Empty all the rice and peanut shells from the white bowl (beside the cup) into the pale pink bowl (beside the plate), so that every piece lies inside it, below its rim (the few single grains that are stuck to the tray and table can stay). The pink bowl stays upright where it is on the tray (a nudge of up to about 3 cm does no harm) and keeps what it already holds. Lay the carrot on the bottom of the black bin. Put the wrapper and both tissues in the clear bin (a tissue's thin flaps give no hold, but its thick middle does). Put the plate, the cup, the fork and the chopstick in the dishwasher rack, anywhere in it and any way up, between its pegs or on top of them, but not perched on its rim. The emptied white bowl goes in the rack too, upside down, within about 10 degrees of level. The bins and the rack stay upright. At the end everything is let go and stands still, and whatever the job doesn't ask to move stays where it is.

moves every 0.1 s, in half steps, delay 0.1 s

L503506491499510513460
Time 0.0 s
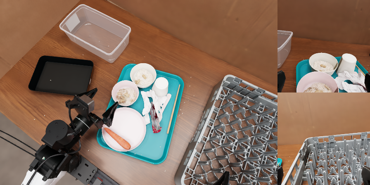C568 R575639239547498588588512454089 L475644304560509580580487441089

L505512482498522526460
L509504474502532535475
L519482467508540536492
L525474463512548538500
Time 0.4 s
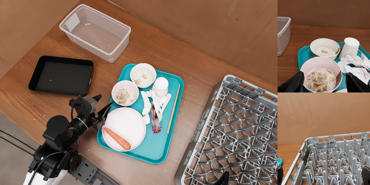C568 R575639239547498588588512454089 L474651302563526573576494436043

L524478464512548538500
L521480464515548539500
L522480465516548537500
L518478470516548537500
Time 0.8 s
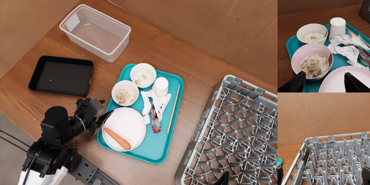C568 R575639239547498588588512454089 L476654297570543557561505421042

L516480474516546537500
L515480475516546537500
L514480478518546536500
L515482480516546537500
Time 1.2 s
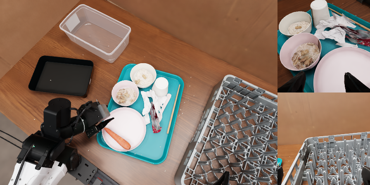C568 R575639239547498588588512454089 L477656291570559541541513410042

L512486482516544537500
L509490484516540537500
L506492488516538537500
L506492491515538539500
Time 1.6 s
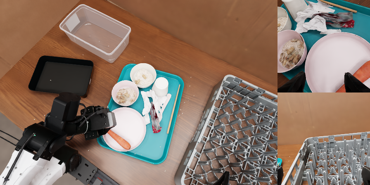C568 R575639239547498588588512454089 L479658285564573524516518403042

L505494494513538540500
L504494495513536540500
L504496495512536538500
L504494495513534537500
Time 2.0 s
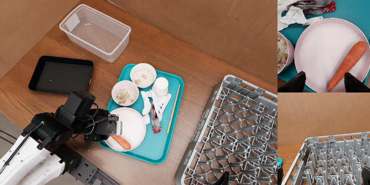C568 R575639239547498588588512454089 L479661281549586511492517402042

L505496494511534536500
L507496495511534536500
L508496497509534535500
L508496497509534535500
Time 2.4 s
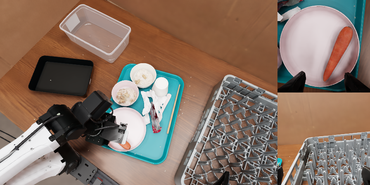C568 R575639239547498588588512454089 L479664276530596501469511405042

L509496496508536533500
L511496495508536533500
L511498495507536534500
L512512499507530527500
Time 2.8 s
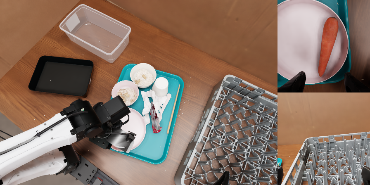C568 R575640239547498588588512454089 L479666273508600496450501413042

L514522503508524519500
L512516506507516510500
L510518508507510503500
L506522508504506499500
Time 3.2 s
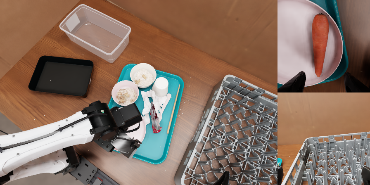C568 R575640239547498588588512454089 L480670272499600497443497418042

L501526504
L496526501501504504500
L497524499
L498522501
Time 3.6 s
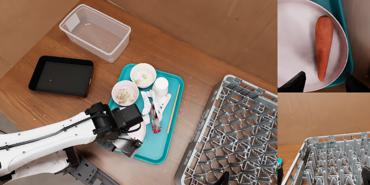C568 R575640239547498588588512454089 L481673273499600498443498418042

L497522499
L497522499
L497516499
L497510499
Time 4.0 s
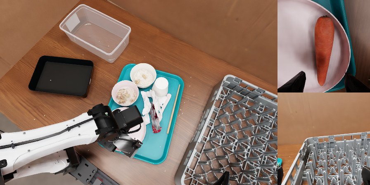C568 R575640239547498588588512454089 L481676273499600498443498418042

L498506501
L498506501
L498506501
L498506501
L498506501
L500506500
L498504501
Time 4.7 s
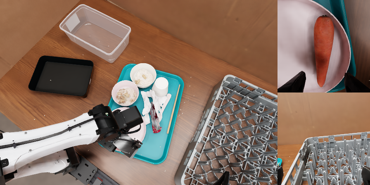C568 R575640239547498588588512454089 L480676273499600498442498418042

hold
hold
hold
L504518499500504500500
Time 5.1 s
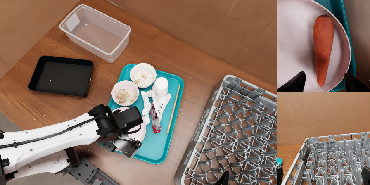C568 R575640239547498588588512454089 L480676273498600498442498419042

L507536500500506500500
L506544498499508503500
L502540496499508503500
L503532498499506503500
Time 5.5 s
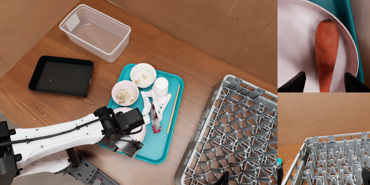C568 R575640239547498588588512454089 L482683273499600499440498420042

L501526497
L499522498
L496518498
L499518498
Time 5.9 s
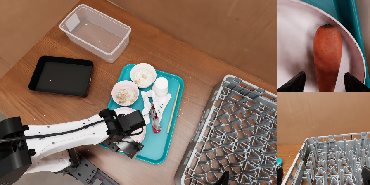C568 R575640239547498588588512454089 L482687273498600498439498421042

L499512498
L499512498
L499514498
L499512498
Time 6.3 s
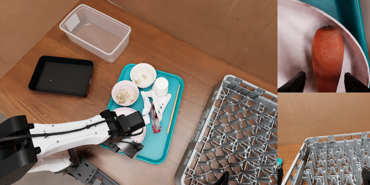C568 R575640239547498588588512454089 L482689273498600499439498421042

L498506497
hold
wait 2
L500502500500500500495
L500502500499500498495
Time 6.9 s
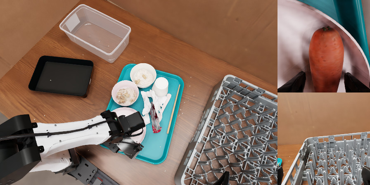C568 R575640239547498588588512454089 L482690273498600498438498421040

L500500500500500500494
L500500500500500500494
L500500500500500500494
L500500500500500500494
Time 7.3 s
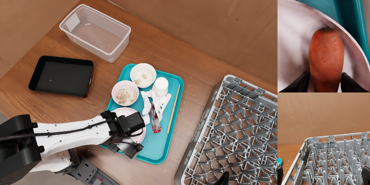C568 R575640239547498588588512454089 L482690273498600498438498421032

L500500500500500500494
L500500500500500500494
L500500500500500500495
L500500500500500500495
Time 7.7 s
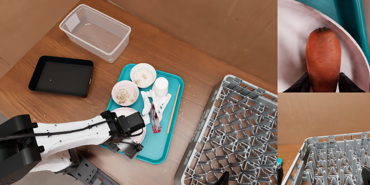C568 R575640239547498588588512454089 L482690273498600498438498421028

R487502526491494501500 L506482505500500500507
R472504554481488501500 L512466511
R465506568474488501500 L521452517
R470486569476492497500 L531430520503500493500
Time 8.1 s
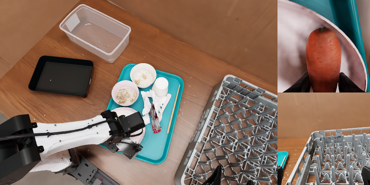C568 R569645247537511592592511462089 L481688272494600497438494422028

R476466568481496494500 L530416518505500489500
R479466571481496494500 L529408517505500487500
R475468573483494493500 L518414526505496487500
R473466577484492494500 L508424533505494487500
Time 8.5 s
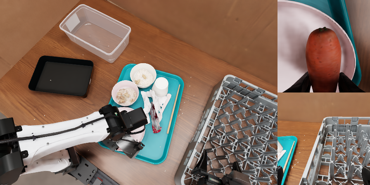C568 R563647258530526592594506468089 L482677273494600497438494422028

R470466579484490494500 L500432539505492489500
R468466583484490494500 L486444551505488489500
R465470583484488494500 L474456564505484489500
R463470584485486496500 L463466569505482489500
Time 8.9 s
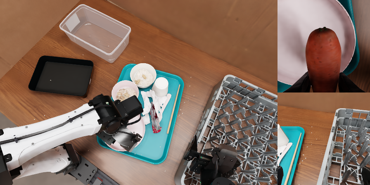C568 R557648270523541589597502474089 L477672280495600497445494417027

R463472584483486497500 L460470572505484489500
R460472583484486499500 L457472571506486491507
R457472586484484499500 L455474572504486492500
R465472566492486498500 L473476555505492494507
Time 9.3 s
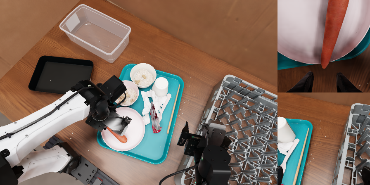C568 R552648282517554583598499480089 L468670291497600497456496410023

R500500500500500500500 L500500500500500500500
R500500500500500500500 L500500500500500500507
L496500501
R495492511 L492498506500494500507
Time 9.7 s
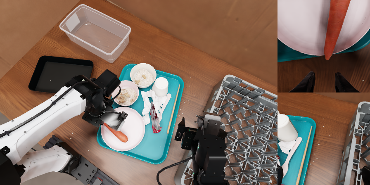C568 R551649283516556581598498482089 L467670292497600497455496411020

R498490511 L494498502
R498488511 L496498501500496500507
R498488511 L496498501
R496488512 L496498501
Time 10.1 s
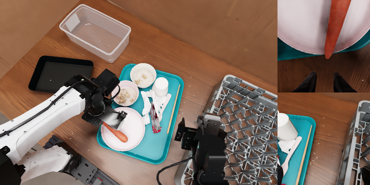C568 R551650283516556581598498482089 L467670292497600497456496411017

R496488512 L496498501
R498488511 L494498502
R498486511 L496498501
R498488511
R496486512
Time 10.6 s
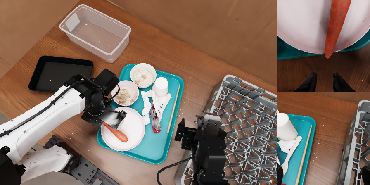C568 R551650283516556581598498482089 L466670292497600497456496410017

R495486511
R496486512 L517510483499506498525
R498486511 L537524465501514497525
R498486511 L551534450501520497512
R498486511 L556534444499522496500
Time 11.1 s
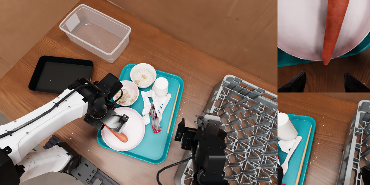C568 R551650283516556581598498482089 L470674288496600498449496414041

R498486511 L549538451499518496500
R498486511 L542540459499514496500
R498486511 L524532469497506499500
R497486509 L512532479
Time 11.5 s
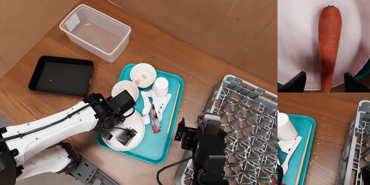C568 R551649283516556581598498482089 L477680282498600499440498420041

R497490507 L509534489
R499496503 L506538491
L503530491
L503524491
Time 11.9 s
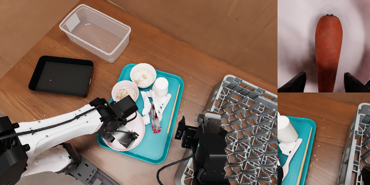C568 R551648284516555582598498482089 L478685281498600499441498419041

L504520492
L504520492
L503520493
L503520493
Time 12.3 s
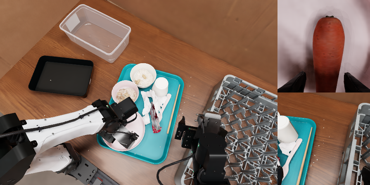C568 R551649284516556582598498482089 L478688281498600499441499419041

L503520493
L503514493
L503508493
L504504495
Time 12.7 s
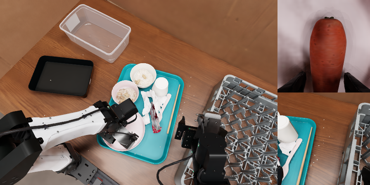C568 R551649284516556582598498482089 L478690281498600499441498419041

L504504495
L504502495
L504502495
L504502495
L504502495
L504502495
L504502495
L504502495
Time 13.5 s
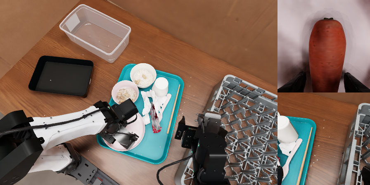C568 R551648284516555582598498482089 L478690281498600499441498420041

L502500496
hold
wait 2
L501500497499500498495
L501500497499500498495
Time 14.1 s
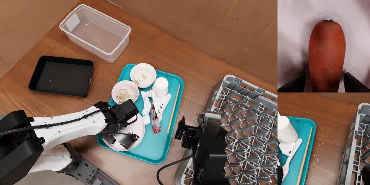C568 R551648284516555582598498482089 L478690280498600499441498420040

L503500498499500498491
L504498499499500498491
L504498499499500498491
L504498499499500498491
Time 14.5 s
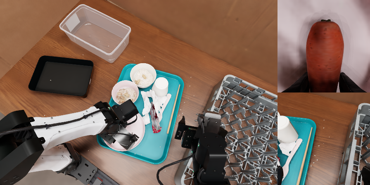C568 R551648284516555582598498482089 L478691280498600499441497420027

L504498499499500498491
L504498499499500498495
L503498501499500498495
R485498527493494500500 L511484505499500498495
